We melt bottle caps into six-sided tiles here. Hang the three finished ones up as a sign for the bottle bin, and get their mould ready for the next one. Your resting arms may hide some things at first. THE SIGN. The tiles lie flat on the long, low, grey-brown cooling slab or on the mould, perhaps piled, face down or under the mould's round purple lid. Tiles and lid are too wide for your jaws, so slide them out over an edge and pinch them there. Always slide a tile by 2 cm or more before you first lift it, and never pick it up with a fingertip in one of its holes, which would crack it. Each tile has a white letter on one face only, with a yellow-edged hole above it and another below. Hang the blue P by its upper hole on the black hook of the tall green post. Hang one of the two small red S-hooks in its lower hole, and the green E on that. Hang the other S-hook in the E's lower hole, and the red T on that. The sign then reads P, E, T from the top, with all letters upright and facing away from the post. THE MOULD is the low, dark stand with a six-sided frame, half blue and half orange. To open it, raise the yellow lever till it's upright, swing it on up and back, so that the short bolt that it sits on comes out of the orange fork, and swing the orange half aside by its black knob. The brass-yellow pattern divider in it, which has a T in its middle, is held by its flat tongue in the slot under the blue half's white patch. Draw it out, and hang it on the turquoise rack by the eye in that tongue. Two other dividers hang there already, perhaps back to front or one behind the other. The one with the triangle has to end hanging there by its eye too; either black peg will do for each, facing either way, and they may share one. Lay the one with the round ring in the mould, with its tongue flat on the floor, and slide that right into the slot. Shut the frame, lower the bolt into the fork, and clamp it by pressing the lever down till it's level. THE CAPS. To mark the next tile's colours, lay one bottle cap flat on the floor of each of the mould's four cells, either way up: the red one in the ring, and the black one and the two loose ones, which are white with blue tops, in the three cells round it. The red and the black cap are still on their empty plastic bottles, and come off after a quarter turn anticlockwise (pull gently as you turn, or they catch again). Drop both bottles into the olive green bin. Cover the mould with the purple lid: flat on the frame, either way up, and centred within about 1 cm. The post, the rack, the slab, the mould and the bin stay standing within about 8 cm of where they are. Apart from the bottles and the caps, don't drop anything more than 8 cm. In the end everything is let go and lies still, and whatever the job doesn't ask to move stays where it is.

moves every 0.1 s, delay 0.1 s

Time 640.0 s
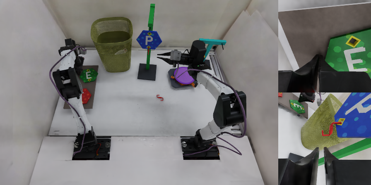C560 R522659400401505516508431572011 L394720419491594532598514489000

L535501494497500491500
L532501494497500491500
L530502494497500490500
L528502493497500491500
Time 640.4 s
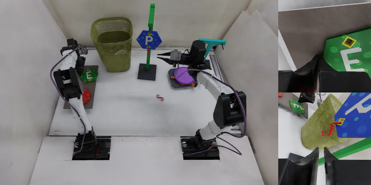C560 R522659400401505516508431572011 L396720419490594532598514489000

L528502493497500491500
L528502493497500491500
L527502494497501491500
L521501494497501492500
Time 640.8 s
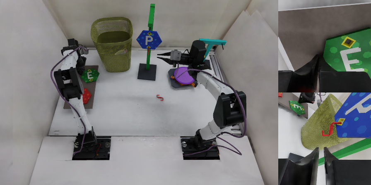C560 R522659400401505516508431572011 L399720419492594532599512489000

L513501495497501494500
L506501495498501496500
L501501496
L499501497
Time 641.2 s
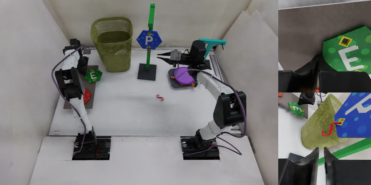C560 R522659400401505516508431572011 L403720418498595531599506489000

L497501498
L496501498
L495501499
L495501499
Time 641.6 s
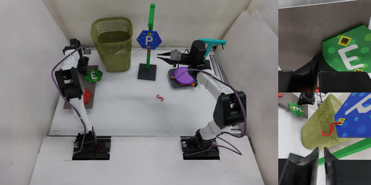C560 R522659400401505516508431572011 L404720418499595531599505488000

L495501499
L496501499
L496500499
L496500499
L493500499
L490500500
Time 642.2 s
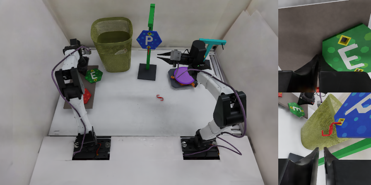C560 R522659400401505516508431572011 L404720418500595530599504487000

L486499501
L484499503
L483492505502499503500
L482486507502498504500
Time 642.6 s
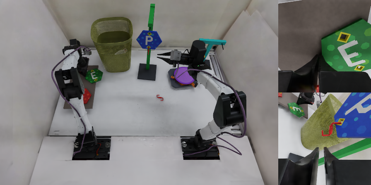C560 R522659400401505516508431572011 L404721416502596527599502486000

L481479508503498504500
L481472513506498505500
L481468514507499505500
L482467514508499505500
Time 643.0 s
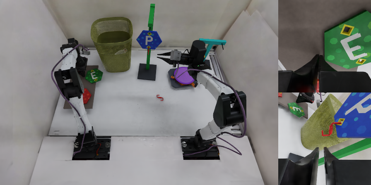C560 R522659400401505516508431572011 L402717414503597523599500487000

L483472503507499505514
L484478491507499505506
L486479482507499505507
L485471479510499506500
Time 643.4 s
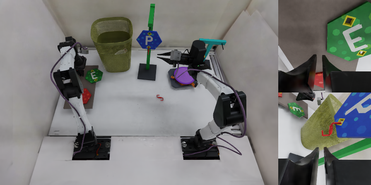C560 R522659400401505516508431572011 L402717408504599516599498487004

L486462489515500509505
L487463495518501511505
L490470499518502515505
L491476501517503517500
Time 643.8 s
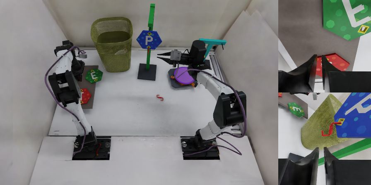C560 R522659400401505516508431572011 L402711398503598519599500486009

L493480508518504522500
L497481516520506526500
L500482521522507529500
L500481524524506531500
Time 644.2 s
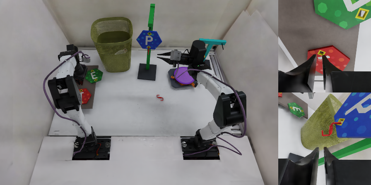C560 R522659400401505516508431572011 L407712392492597523597513478010

L499479526525506532500
L498477527527505533500
L499475527527505533500
L501473527528505533500
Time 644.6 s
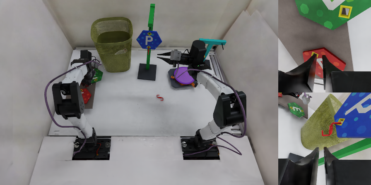C560 R522659400401505516508431572011 L413714391474591534587537468010

L502471527529505533505
L503470526530504533505
L504469525530504532505
L506467525531503531500
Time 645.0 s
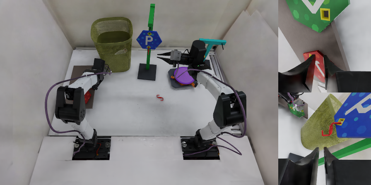C560 R522659400401505516508431572011 L418716391458577547569561462015

L507465523531503530500
L509463521532503529500
L511462519532502528500
L512462518532502527500
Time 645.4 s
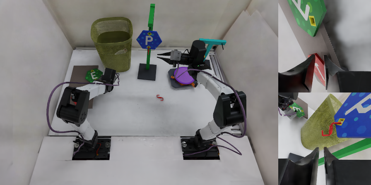C560 R522659400401505516508431572011 L424716391448559562545581462015

L514463516531502526500
L515467512530502526500
L513469512529500522500
L512468512528498517500
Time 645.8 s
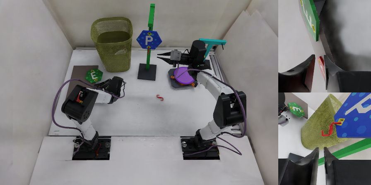C560 R522659400401505516508431572011 L431717393445537575518593467015

L511468514528495512506
L511471514527494509506
L510476515525493505508
L509479517524491502505
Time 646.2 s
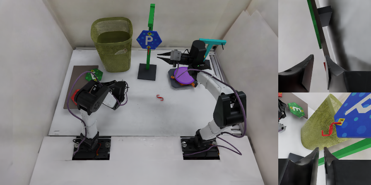C560 R522659400401505516508431572011 L436719396445521581500597475022

L509479520524491498507
L510478520523491496505
L507478514521492495500
L502481509519492495500
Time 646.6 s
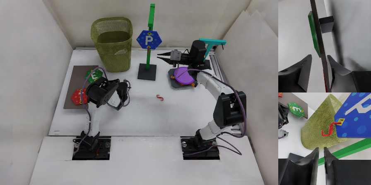C560 R522659400401505516508431572011 L439720402443513581496598481028

L499484507517492494500
L497486505516492494500
L496486505516492493500
L494486505516492493500
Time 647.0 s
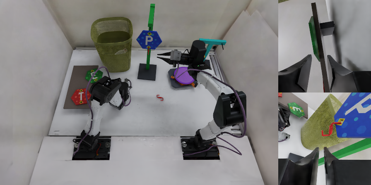C560 R522659400401505516508431572011 L440722405442510581494598484029

L493487505515492493500
L493488505514493494500
L493487503513493494500
L492486501512493494500
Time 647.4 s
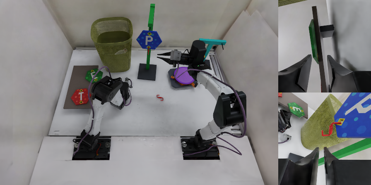C560 R522659400401505516508431572011 L441722406442508581495599488029

L493486500511493495500
L493486499511493495500
L493486499511493495500
L493486499511494495500
L494486499511494494500
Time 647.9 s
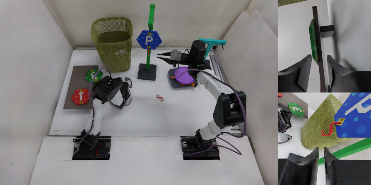C560 R522659400401505516508431572011 L440722407441507580495599488029

L496487499510496495500
L498490500508497495500
L500493500506499497500
L500496500503500498500
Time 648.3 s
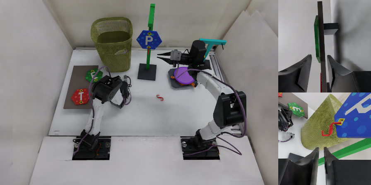C560 R522659400401505516508431572011 L439719406437503578499600495029

L501497501
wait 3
L499499500
L496499499500500500500
L493499502
L490499506
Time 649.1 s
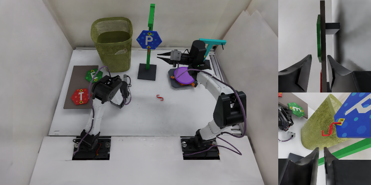C560 R522659400401505516508431572011 L438719406437503577500600497029

L488499510
L490499513
L495499512
L498500512
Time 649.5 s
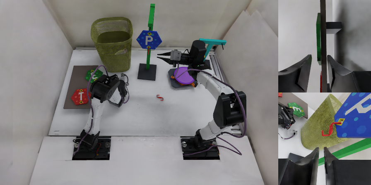C560 R522659400401505516508431572011 L433718408435502576501600498029

L499501510499503501500
L497502511
L498502510
L497501509498502501500
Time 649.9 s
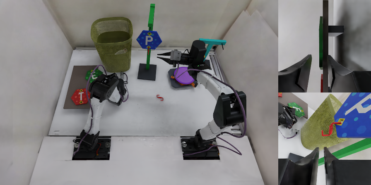C560 R522659400401505516508431572011 L432717410435501576502600500029

L498500509497502501500
L500500507497503501500
L501500506498503501500
L502499505499503501500
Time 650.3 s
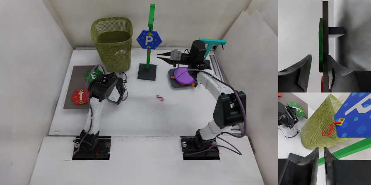C560 R522659400401505516508431572011 L431718411435502576501600498029

L502498504
L502499504
L502499504
L502499503
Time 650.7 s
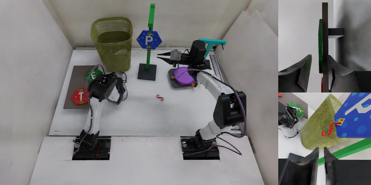C560 R522659400401505516508431572011 L431718412436502577501600498029

L501499502
L501499501
hold
hold
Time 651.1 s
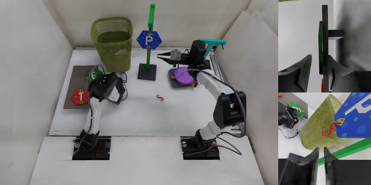C560 R522659400401505516508431572011 L432718412437502578500600497029

hold
L500499500500499500471
L500499500500499500471
L500499500500499500481
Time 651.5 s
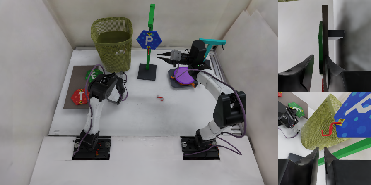C560 R522659400401505516508431572011 L432718412437502578500600497012

L500500499500499500495
L499500499500499499495
L499500499500499499495
hold
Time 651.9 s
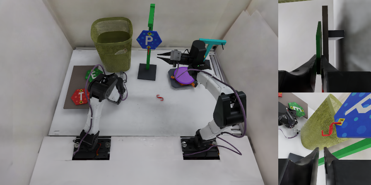C560 R522659400401505516508431572011 L432718413437502578500600497006

hold
L500498500
L500497500
L500497500
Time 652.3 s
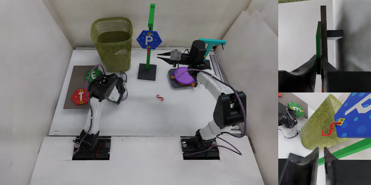C560 R522659400401505516508431572011 L432718413437503578500600496006

L500497500
hold
hold
hold
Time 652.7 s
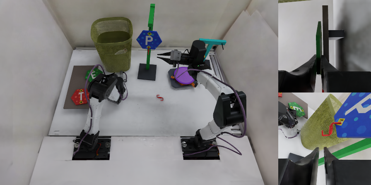C560 R522659400402505517509431572011 L432717413437503577501600497006

hold
R499502496494505500500
R498504492488510501500 L501500500
R497506488482515501500 L501495499
R497508483478518501500 L501490499
R495509482476520501500 L500485499
R497513485475521500500 L499482499
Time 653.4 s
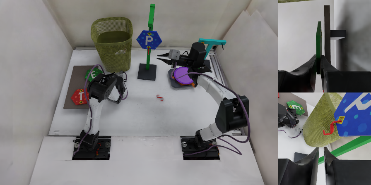C560 R521659397404507527518440578011 L432716413436502577501600498006

R499518487473522500505 L499485498
R501520488473522500505 L499489498497501502495
R502521488473522500505 L512494489499504497495
R502520488475521500500 L524498481501508491495
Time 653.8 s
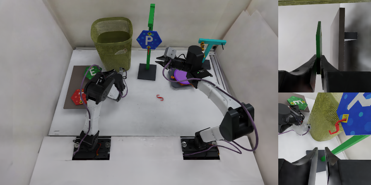C560 R520660393410513541532457584015 L432709413436501577502600501006

R503518490479518500500 L527501478501509490495
R504516490480517500500 L535502476503511487495
R503513489481517500500 L536505475503512486495
R503509489484515500500 L528510477501510488495
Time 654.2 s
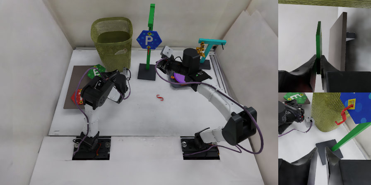C560 R519666389418524552547476585016 L442704407445504583516599506006

R501504488485515500500 L531509475502510487495
R502499489485516501500 L532508475503510485495
R502495490488515501500 L528510477501509487495
R502496488487515502500 L531508475502510486495
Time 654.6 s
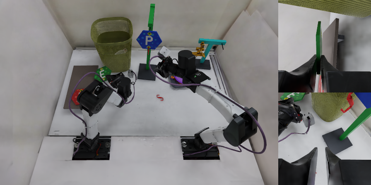C560 R519669386425533557557488581016 L452702401456507589532595509006

R503499488486516501500 L531508474502510486495
R503499489487515501500 L526511475501509489495
R502498488487516501505 L529510473502510487495
R502501488485517501505 L530509473502510486495
